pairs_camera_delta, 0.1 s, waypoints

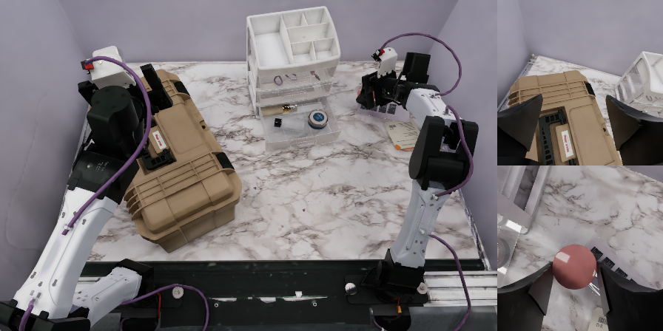R 368 -220 1122, -39 -32 86, 88 -41 24, 56. L -231 -164 741, -17 -82 55, 96 -25 -7, 87. Camera 952, 0 -49 -87

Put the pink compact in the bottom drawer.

R: position x=-23 y=+7 z=-32 rotation rx=+0.4 ry=+3.6 rz=+5.7 grip=-41 | L: position x=+0 y=+0 z=+0
